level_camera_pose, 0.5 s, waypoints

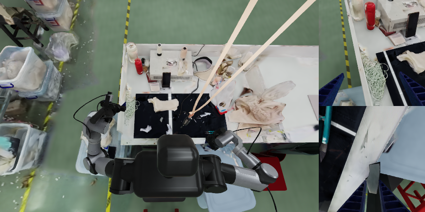R 404 1201 96, -6 100 -1, 47 2 -88, 25. L -278 935 371, 20 59 78, 97 -1 -24, 103. Camera 1215, 1 94 34, 100 -1 0
R601800274494600499547502412025 L430734343520559578597499476103

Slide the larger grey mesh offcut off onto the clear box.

R610802264495600499546501411017
